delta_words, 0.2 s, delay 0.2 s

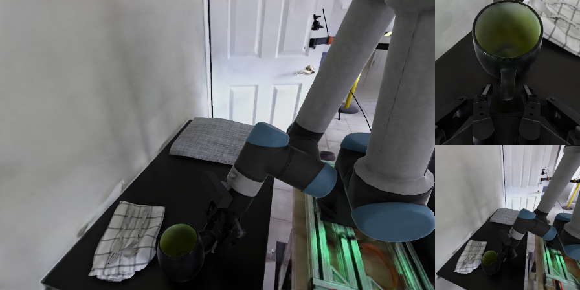R -25 470 316, -44 87 -22, -44 1 90, 45. Camera 533, -1 54 84, 100 3 0

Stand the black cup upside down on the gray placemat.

R left 4 down 4 tipaway 0 close 1
